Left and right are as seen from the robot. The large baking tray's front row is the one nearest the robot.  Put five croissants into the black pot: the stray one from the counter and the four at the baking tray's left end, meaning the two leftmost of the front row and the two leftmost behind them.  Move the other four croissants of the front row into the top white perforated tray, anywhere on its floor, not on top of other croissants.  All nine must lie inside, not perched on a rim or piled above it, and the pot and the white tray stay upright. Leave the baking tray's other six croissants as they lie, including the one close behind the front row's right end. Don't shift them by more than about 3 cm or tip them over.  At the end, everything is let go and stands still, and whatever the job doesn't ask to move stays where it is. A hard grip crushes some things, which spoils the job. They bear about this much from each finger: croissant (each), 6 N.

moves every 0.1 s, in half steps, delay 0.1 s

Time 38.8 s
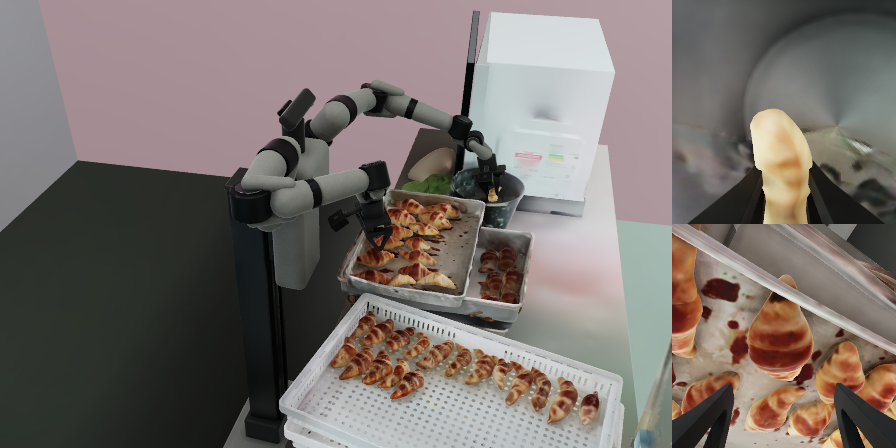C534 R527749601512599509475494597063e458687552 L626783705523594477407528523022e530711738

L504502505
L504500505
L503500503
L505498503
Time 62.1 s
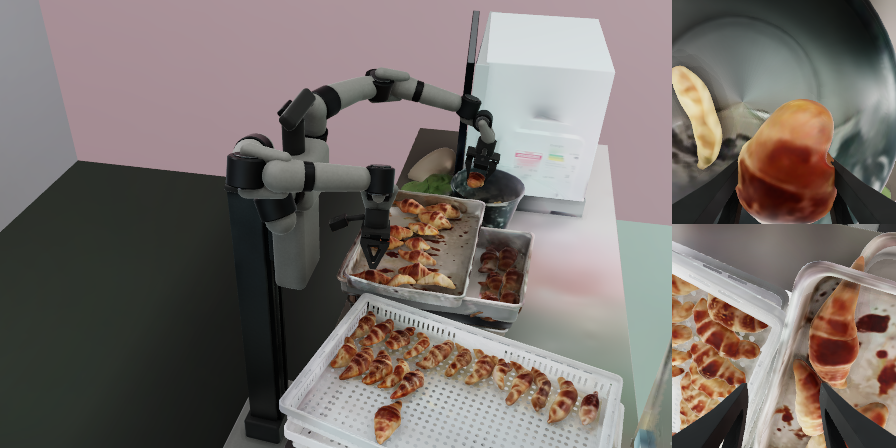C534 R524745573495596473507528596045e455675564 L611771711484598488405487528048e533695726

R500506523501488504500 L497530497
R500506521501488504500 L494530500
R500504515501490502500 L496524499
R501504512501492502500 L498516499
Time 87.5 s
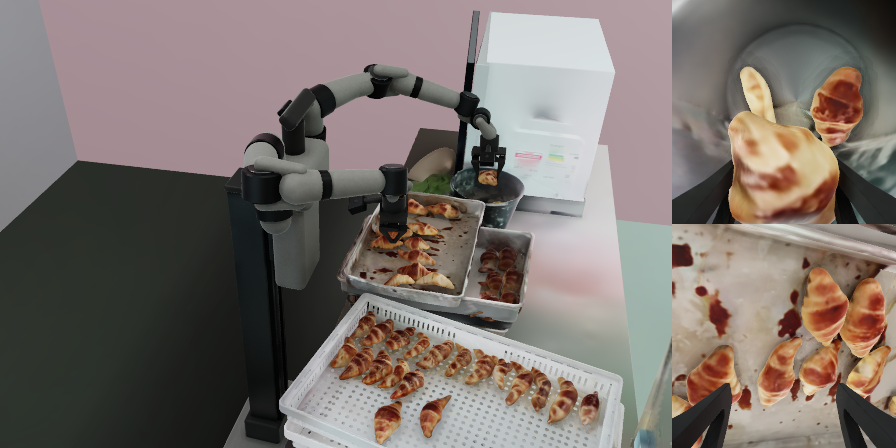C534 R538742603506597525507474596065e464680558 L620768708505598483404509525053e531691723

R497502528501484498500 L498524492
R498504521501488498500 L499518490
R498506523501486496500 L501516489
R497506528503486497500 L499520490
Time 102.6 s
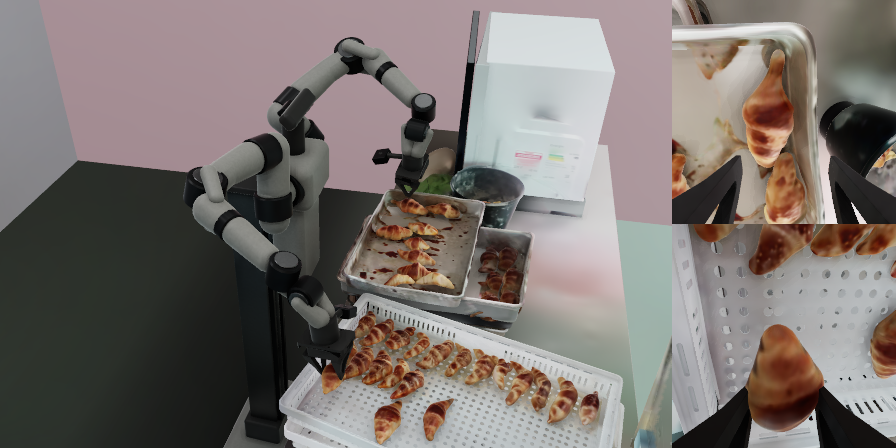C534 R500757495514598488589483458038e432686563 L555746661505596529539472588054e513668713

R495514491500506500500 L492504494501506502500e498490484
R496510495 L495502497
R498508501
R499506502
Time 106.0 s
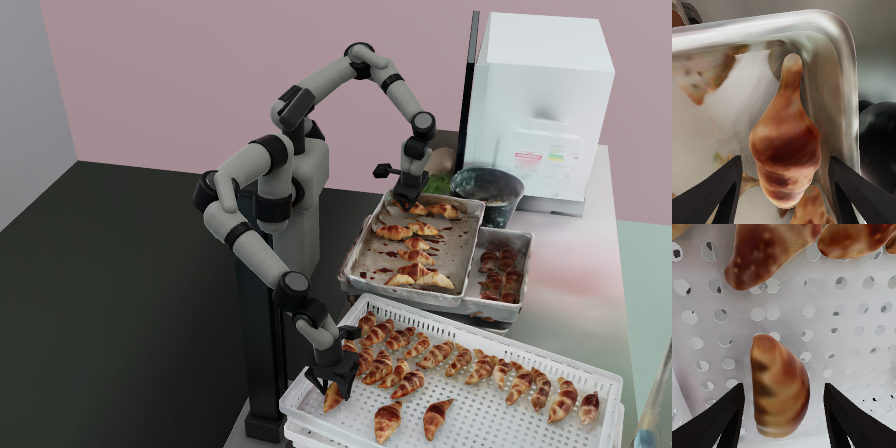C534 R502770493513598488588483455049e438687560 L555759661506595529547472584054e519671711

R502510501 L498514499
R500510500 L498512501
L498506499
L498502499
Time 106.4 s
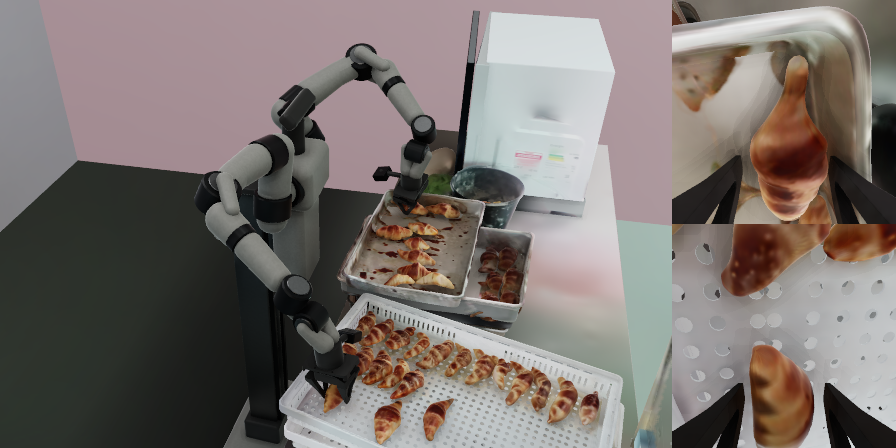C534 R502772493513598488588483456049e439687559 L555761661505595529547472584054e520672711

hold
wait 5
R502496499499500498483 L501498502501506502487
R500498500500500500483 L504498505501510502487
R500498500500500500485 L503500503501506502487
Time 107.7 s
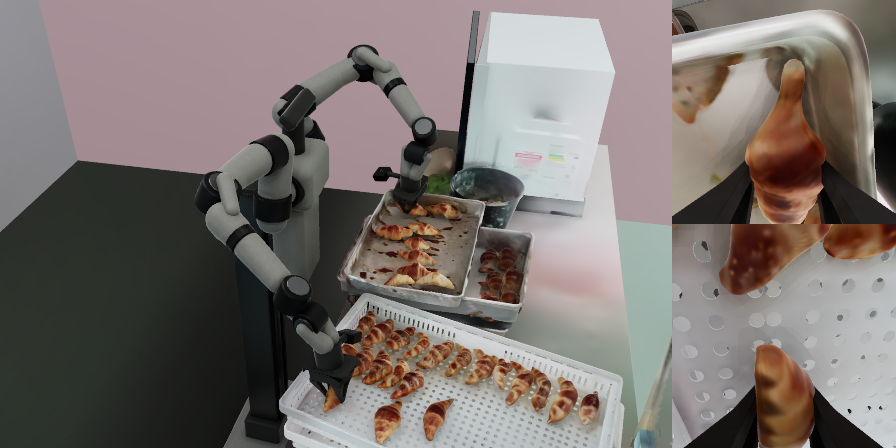C534 R502772493513598488588483455027e439687559 L555763662505595530551472581037e521672711

L502494499
L502496499
hold
hold
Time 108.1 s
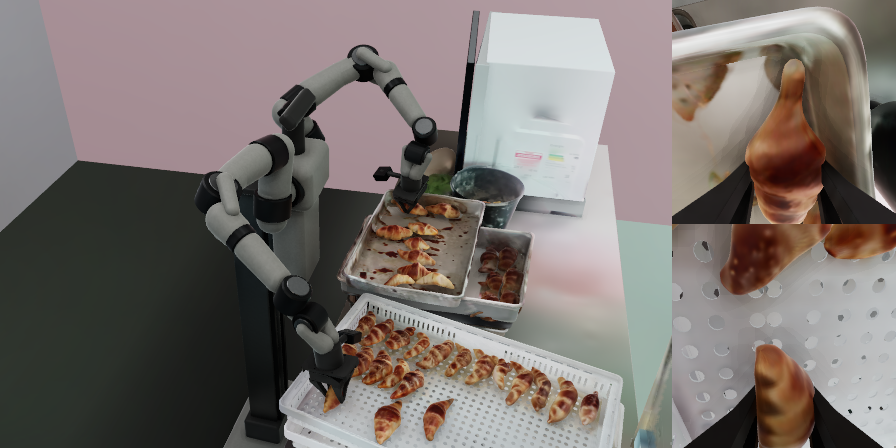C534 R502772493513598488588483455027e439687559 L555762662505595530551472581037e521672711

hold
R500498500500500500504
hold
hold
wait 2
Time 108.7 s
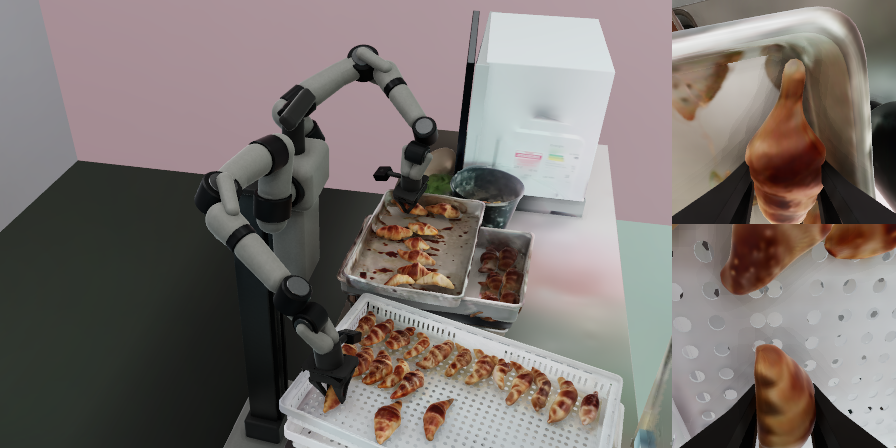C534 R502772493513598488588483455030e439687559 L555762662505595529551472581037e521672711

hold
R502498499500500500495
R499498498500500500495
R499498498
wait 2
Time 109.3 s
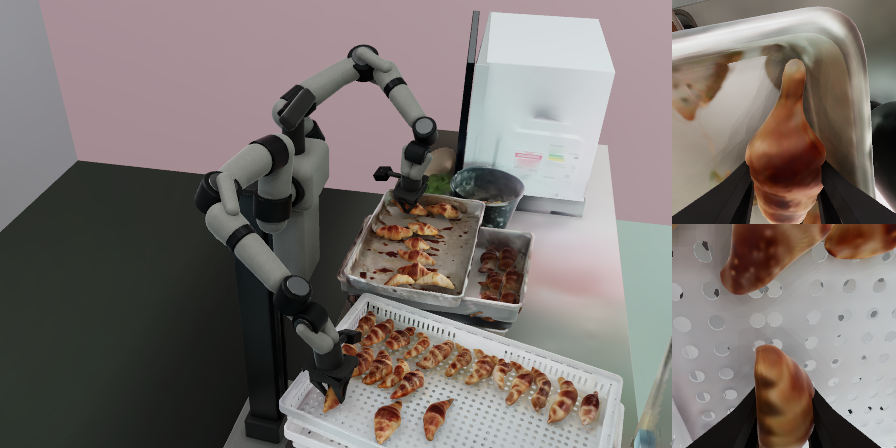C534 R502772493513598488588483455026e439687559 L555762662505595530551472581037e521672711

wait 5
R501498502500500500504
hold
hold
hold
hold
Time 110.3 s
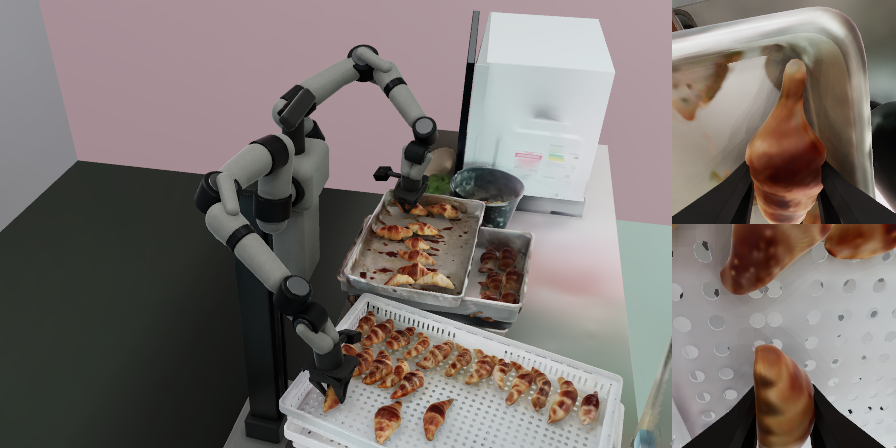C534 R502772493513598488588483455029e439687559 L555762662505595530551472581037e521672711

hold
R500498500500500500495
R500498500500500500495
hold
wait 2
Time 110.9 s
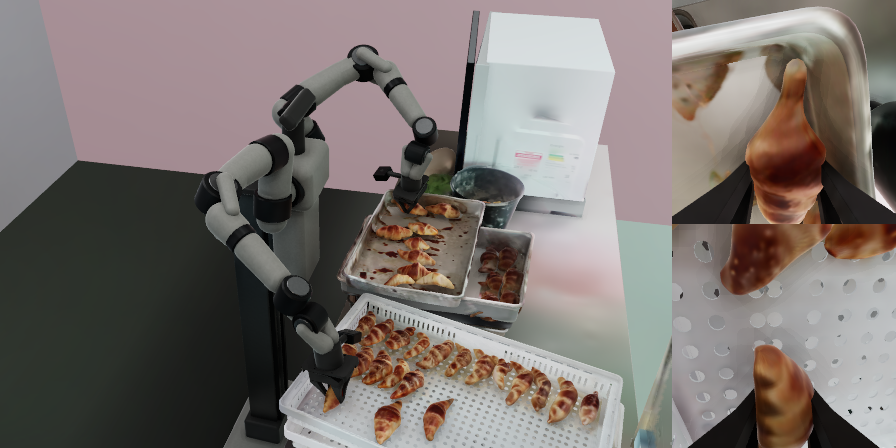C534 R502772493513598488588483455025e439687559 L555762662505595530551472581037e521672711

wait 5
R500492500 L500488500
R500488500 L500480500
R499480498 L502464499
R498476499 L504452499
R499474498 L504448499
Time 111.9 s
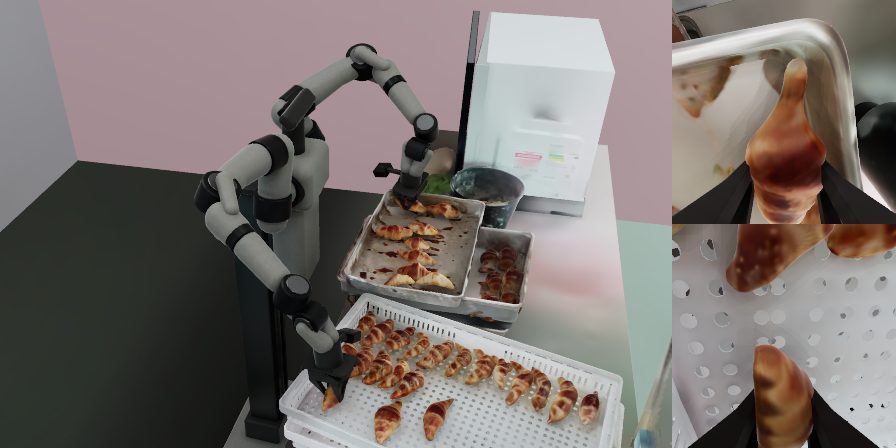C534 R501771493512599488588484455025e439687560 L554757662504595530552473581037e519671710

R502476499 L502454499
R504480501 L502460501
R502486501 L502470501
R502486501 L504476501
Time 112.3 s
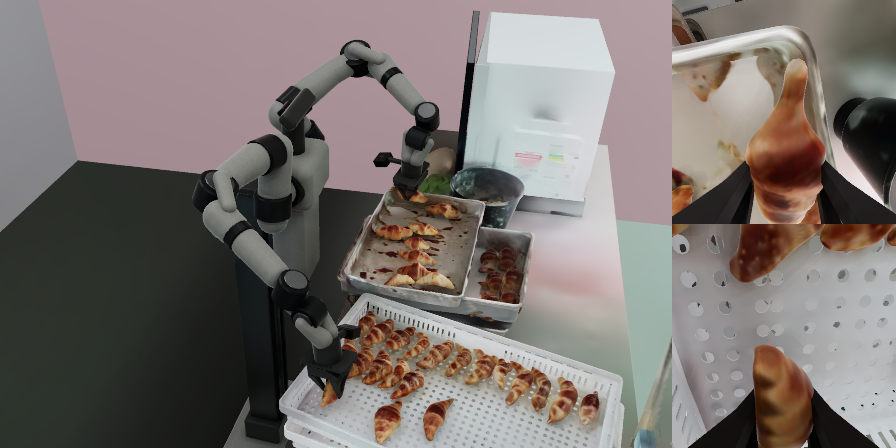C534 R501768493512599488588484455025e438687560 L554751662504595530552472581037e516669710

R502486501 L502478499
R502486501 L502478499
R502486501 L500480500
R502488501 L502480499
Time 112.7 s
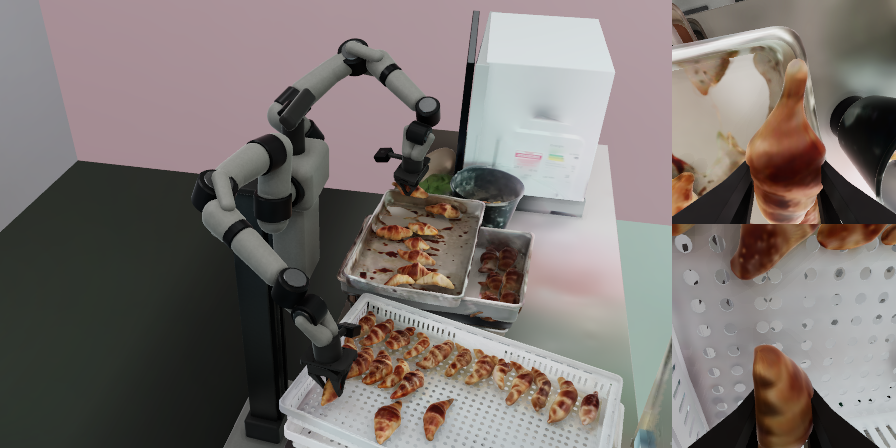C534 R501767493512599488588484455025e437687561 L555747662504595530551472581037e515668710

R502488499 L502480499
R502488499 L502484499
R502490499 L500492500
R502492499 L500496500
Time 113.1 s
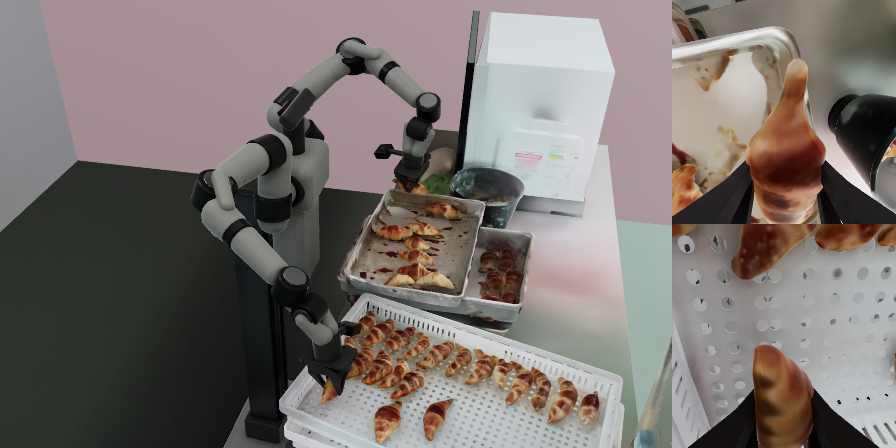C534 R501766493512599488588484455025e437687561 L555745662504595530551473582037e514667710

R502494501 L501496502
R502494501 L501496502
R500494500 L500496500
R501496502
R501496502
hold
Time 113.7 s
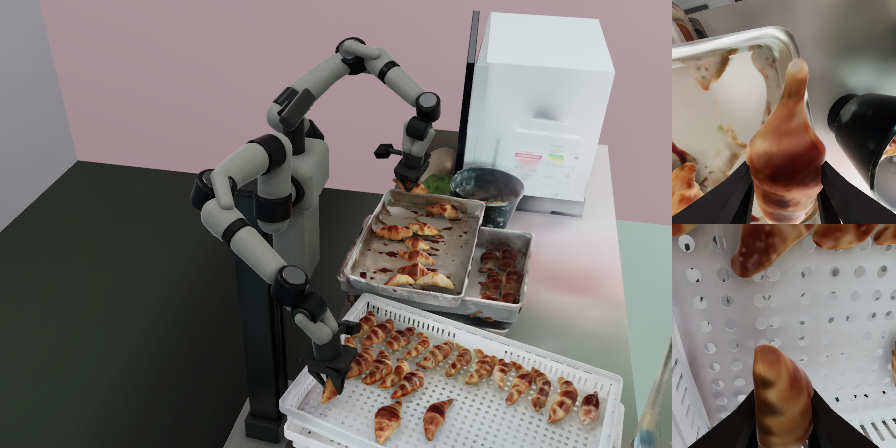C534 R501765493512599488588484455025e437687561 L555744662505595530551472581037e514667710

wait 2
R500504500
R498510499
R498512499
R496516499
R496518501
R496516501
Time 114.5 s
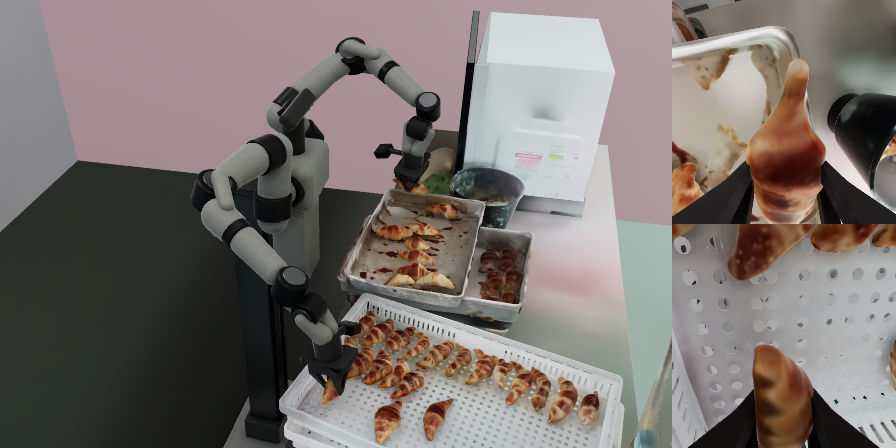C534 R502766493513598488588482455025e437687561 L555744662505595530551472581037e514667710

R494518500
R492520500
R492518502
R492518500
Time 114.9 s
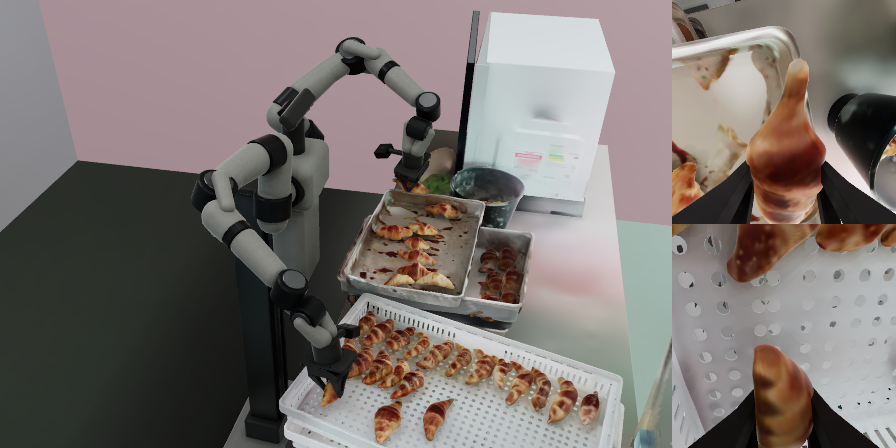C534 R501769493514598488587482455025e437687560 L555744662505595529551472581037e514667710

R494518500
R492520502
R494514502
R496508499
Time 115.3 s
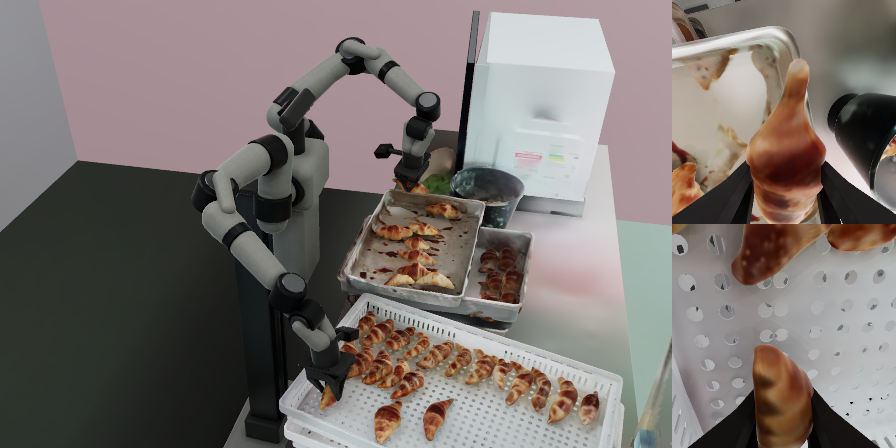C534 R500771493514598488587482455025e437687560 L555744662505595529551472581037e514667710

R498506499
R498506499
R498506501
R499506502
R498504501
hold
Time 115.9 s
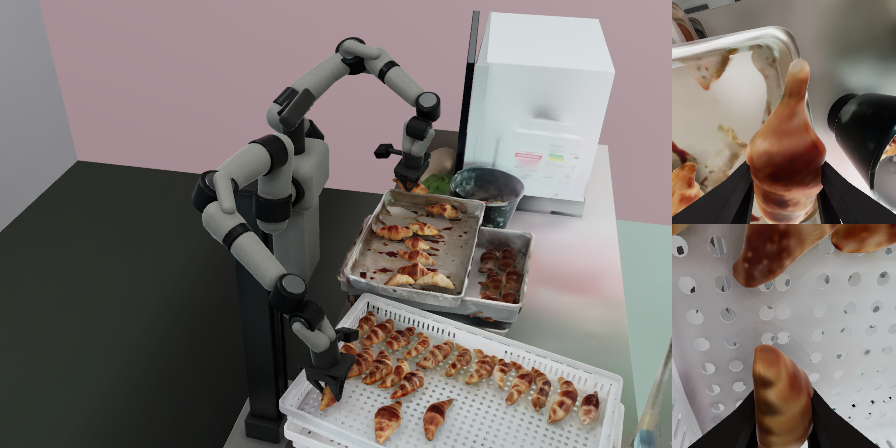C534 R500771493514598488587482455025e438687560 L555744662505595529551472581036e514667710

hold
hold
hold
R498498499500500500529
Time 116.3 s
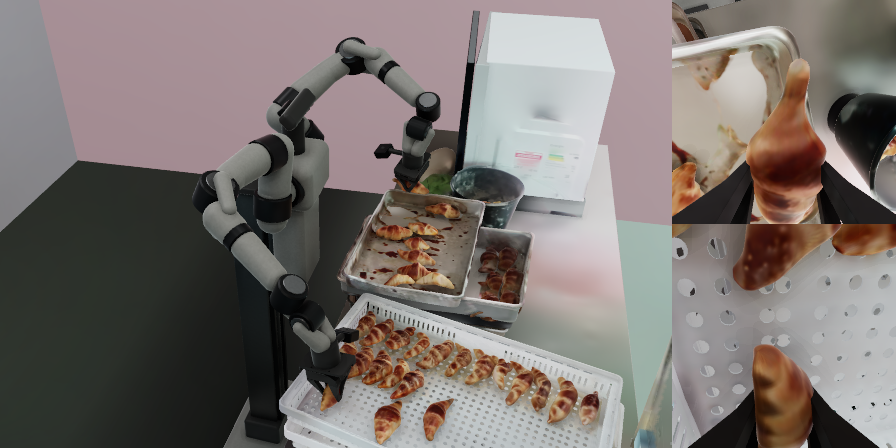C534 R501771494514598488588482455025e438687560 L555744662505595529551472581036e514667710

R498498499500500500529
R498498499500500500518
hold
hold
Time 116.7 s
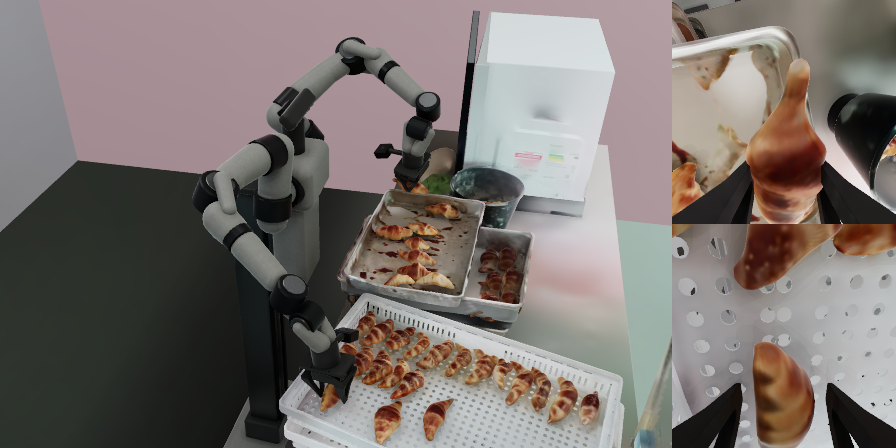C534 R500771494514598488588482455053e437687560 L555744662505595529551472581036e514667710

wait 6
R499486502
R497474503
R495452505
R494436508
R496420509
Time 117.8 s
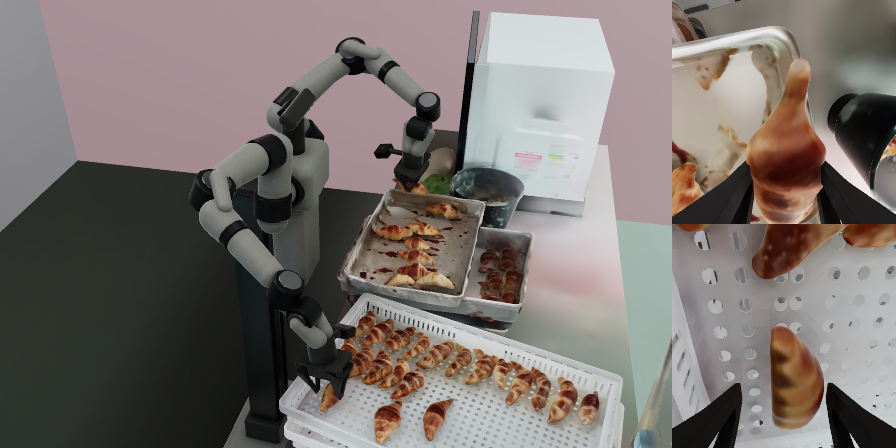C534 R498766495512599489588485455053e434687562 L555744662505595529551472581036e514667710

R496412507
R494412508
R494414510
R498444509
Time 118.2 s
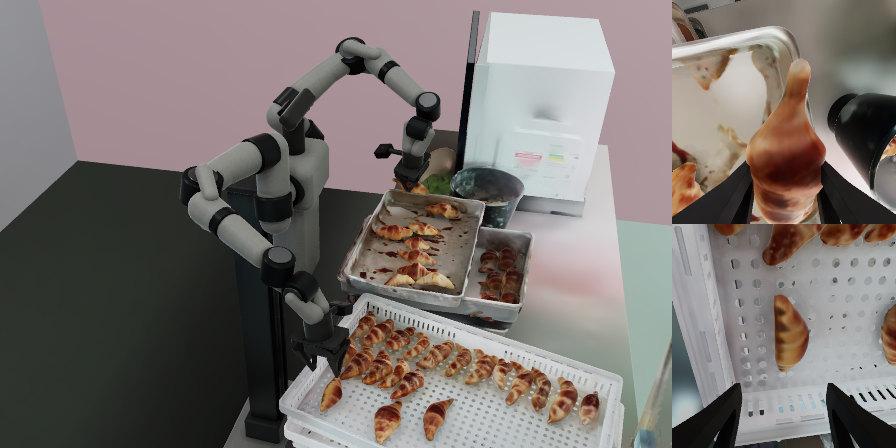C534 R496750496512599489588484455053e429686565 L555744662505595529551472581036e514667710

R504476505
R501494504
R501494504
R501496504
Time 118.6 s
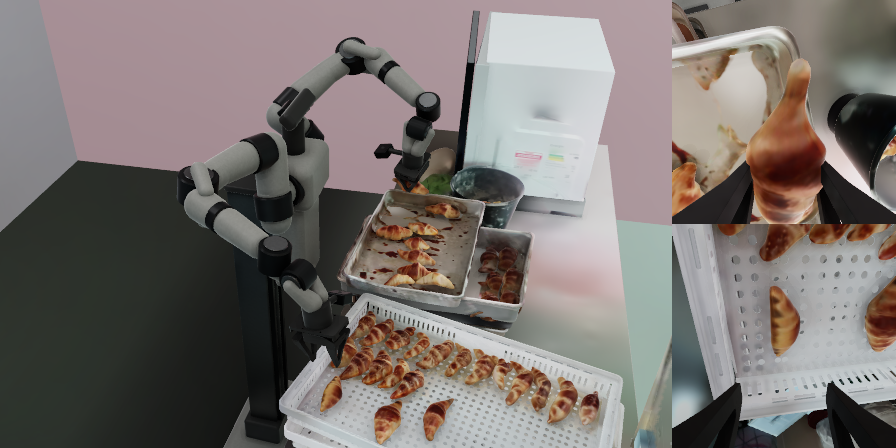C534 R497747496513598488588483455053e427686566 L555744662505595529551472581036e514667710

R501496504
R501496504
R501496504
R501498502
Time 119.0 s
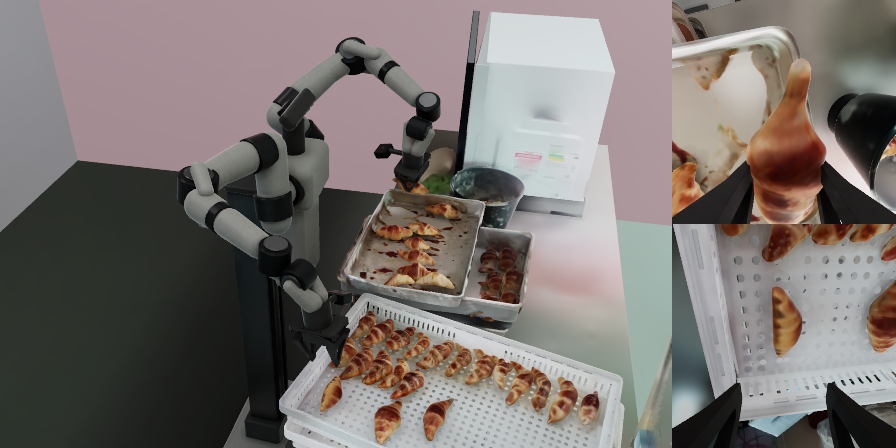C534 R496747496513598488588483455053e427686566 L555744662505595529551472581036e514667710

hold
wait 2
R510494528499488502500 L516496512496488495500
R520490557497476505500 L531494522491476490500
R522488556497476503500 L534494524491476490500
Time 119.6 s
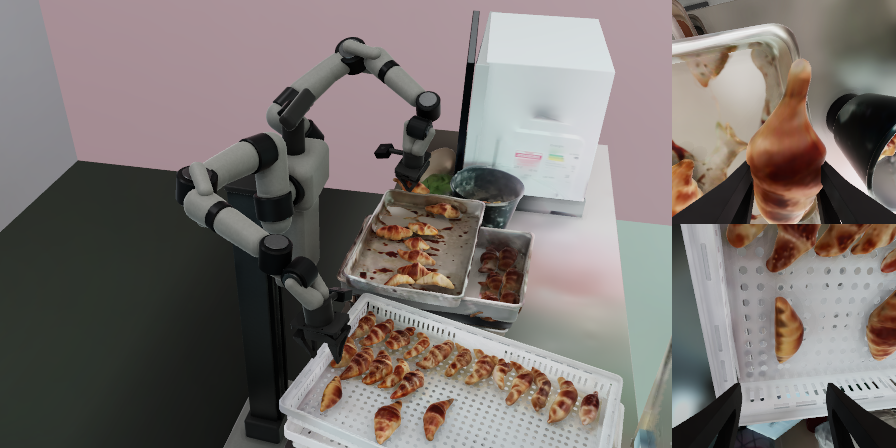C534 R498747500513599489590484459053e426687567 L556744662505596528547473584036e513667711

R517490551497476505507 L534496526491476490500
R512494559498474507507 L539498527489474491500
R513494553497478505505 L534498526490476493500
R517492553497476505500 L534498526490474493500
